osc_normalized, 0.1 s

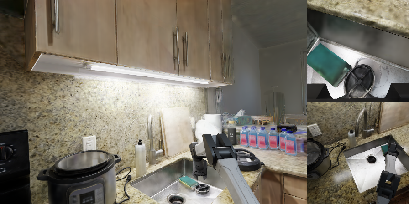R 418 -445 91, 23 -63 -74, -94 -35 0, 34. Camera -46 402 576, 71 -71 1, -71 -71 -4

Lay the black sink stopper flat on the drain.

[0.007, -0.019, -0.025, -0.001, -0.003, 0.001, 0.08]
